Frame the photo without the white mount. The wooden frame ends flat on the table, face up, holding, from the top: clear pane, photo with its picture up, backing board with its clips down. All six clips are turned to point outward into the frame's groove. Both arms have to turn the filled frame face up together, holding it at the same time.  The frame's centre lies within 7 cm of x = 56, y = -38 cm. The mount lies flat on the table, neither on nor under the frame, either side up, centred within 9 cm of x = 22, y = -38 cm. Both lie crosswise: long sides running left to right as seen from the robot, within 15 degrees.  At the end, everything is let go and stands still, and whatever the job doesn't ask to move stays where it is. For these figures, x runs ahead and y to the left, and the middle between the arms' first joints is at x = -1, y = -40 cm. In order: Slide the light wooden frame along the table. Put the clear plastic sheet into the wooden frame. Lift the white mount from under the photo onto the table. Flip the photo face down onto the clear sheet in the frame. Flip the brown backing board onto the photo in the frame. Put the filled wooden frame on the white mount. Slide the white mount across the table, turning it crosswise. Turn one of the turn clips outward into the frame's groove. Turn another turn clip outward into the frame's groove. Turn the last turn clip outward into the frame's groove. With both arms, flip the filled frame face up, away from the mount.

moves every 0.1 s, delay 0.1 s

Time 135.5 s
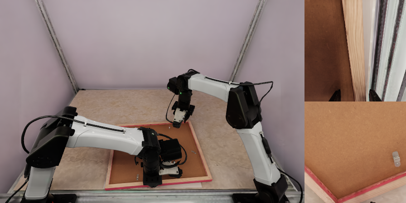C540 R536644383501600497410503544031 L498655312505600494503494400033

R499495500 L503480501494499498500
R500495500 L501486498495499498500
R500496500 L503487498496499498500
R500497500 L504487500497499497500
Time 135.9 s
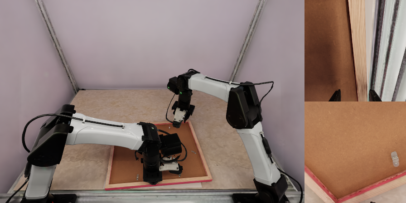C540 R536643383501600497410502544031 L498653312505600492503492400033

L504487500497499497500
L505488501498499497500
R500502500 L504490501499499497500
R500502500 L503492501
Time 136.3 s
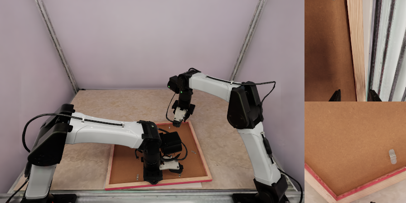C540 R536642383500600498410501544031 L498652312506599490503490401033

R500502500 L501495500
R500502500 L501495500
R500502500 L501495501
L501495501
R500502500 L501496501
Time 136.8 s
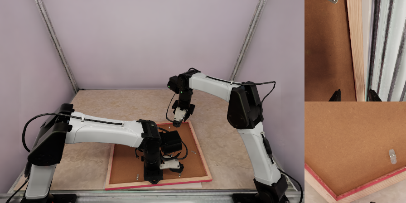C540 R536642383500600498410501544031 L499651312506599489503489401033

L500498500
L500500500
hold
hold
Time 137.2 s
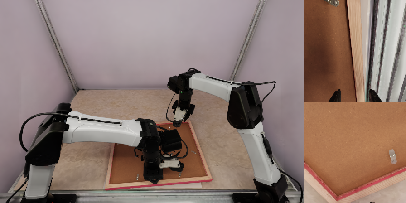C540 R536642383500600498410501544031 L499650312508599490503489401033

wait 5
L499502500
L499502500
R500498497499500498493 L496499500500490503500
R500494494497500497493 L494496501499480505500
R490494496497499497482 L489493502500466507488
R481499498496499497486 L485489503500456508488
R470510500497497498480 L479486505502446507480
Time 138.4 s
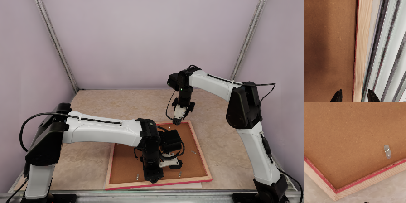C540 R535639385500600499410500544016 L497650312505599490521489403026

R464518500497497498489 L474485506503439507488
R469523498498497498500 L468489506503436507482
R476522500 L463496506503436508490
R489522497 L465504506502442508500
